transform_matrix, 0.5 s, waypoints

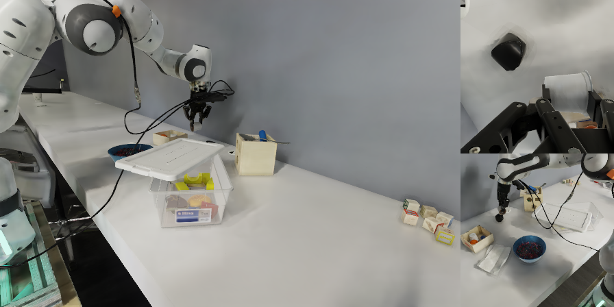R 713 119 149, 10 23 -97, -98 18 -5, 39. Camera 60 -749 367, 68 66 -32, 71 -71 6
matrix: -0.165 -0.982 0.096 0.713 -0.955 0.184 0.234 0.119 -0.247 -0.053 -0.967 0.149; gripper: 0.039

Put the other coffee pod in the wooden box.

matrix: 0.048 -0.994 0.099 0.714 -0.994 -0.038 0.105 0.270 -0.101 -0.103 -0.990 0.125; gripper: 0.000
